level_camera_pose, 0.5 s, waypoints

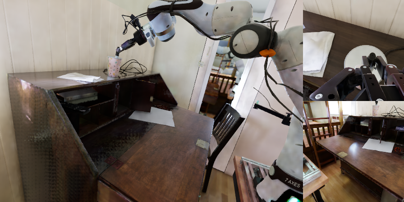R -183 34 896, -79 62 2, 4 3 100, 20. Camera 434, 5 33 94, 99 -16 0
R454509474421562502504503600020

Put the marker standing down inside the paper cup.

R452513474420560503503499600000
